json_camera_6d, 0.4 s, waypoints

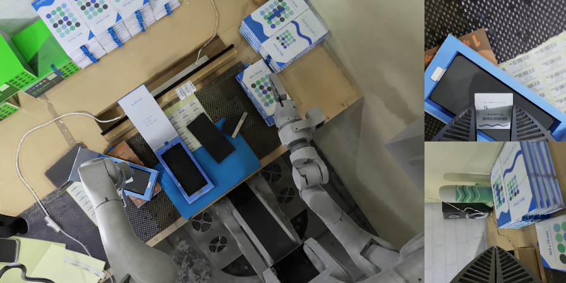R 186 -198 1258, -25 -86 45, 8 45 89, 0. L -297 115 1356, -4 7 100, -95 31 -6, 47. Camera 1403, 0 -12 -99
{"right": {"position": [0.186, -0.198, 1.258], "rotation": [0.966, -0.256, 0.039, 0.082, 0.448, 0.890], "gripper": 0.000}, "left": {"position": [-0.297, 0.115, 1.356], "rotation": [0.310, 0.949, -0.059, -0.950, 0.307, -0.059], "gripper": 0.047}}

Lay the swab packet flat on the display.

{"right": {"position": [0.186, -0.197, 1.258], "rotation": [0.966, -0.257, 0.040, 0.083, 0.448, 0.890], "gripper": 0.000}, "left": {"position": [-0.298, 0.114, 1.357], "rotation": [0.311, 0.949, -0.058, -0.949, 0.308, -0.060], "gripper": 0.061}}
